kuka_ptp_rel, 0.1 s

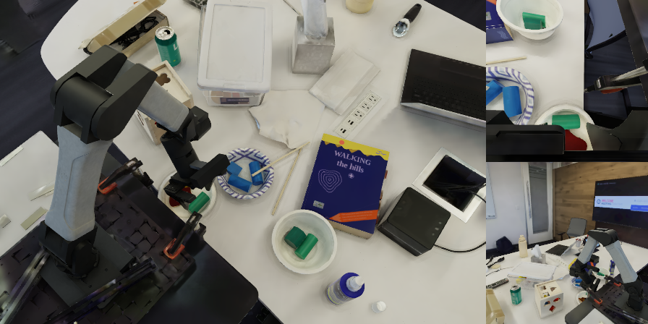R joints 6 128 59 -36 34 99, 274 -32 53, -16 -59 -80, -98 2 18, 74. Camera 86 -343 932, 34 29 -89, 65 -76 0

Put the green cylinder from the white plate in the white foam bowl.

PTP_REL {A1 -0.06, A2 0.02, A3 0.05, A4 -0.07, A5 -0.02, A6 0.11}
GRIP(73.9)
